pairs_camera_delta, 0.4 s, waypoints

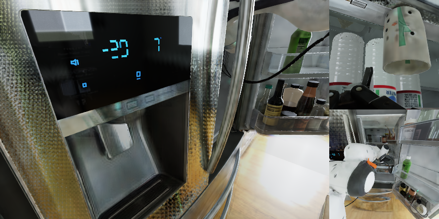R 49 -164 768, -66 57 48, -26 42 -87, 88. Camera 498, -3 -90 -43

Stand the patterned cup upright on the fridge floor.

position x=-62 y=+49 z=+42 rotation rx=-0.1 ry=+0.3 rz=-0.1 grip=-1
